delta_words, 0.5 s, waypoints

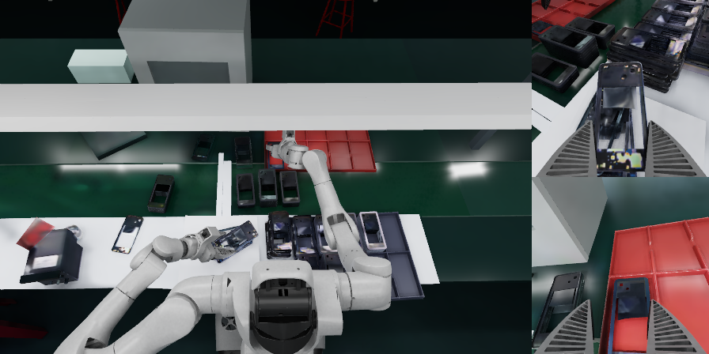R 62 1184 912, -20 72 67, 98 21 6, 77. L -132 1185 446, 52 77 37, 53 5 -85, 73. Camera 1279, 1 85 53, 100 -1 0

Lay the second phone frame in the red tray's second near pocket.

R left 5 up 75 near 117 tipaway 5 ccw 8 tipleft 28 open 16 L right 25 up 76 away 68 tipnear 11 ccw 8 tipright 31 close 11
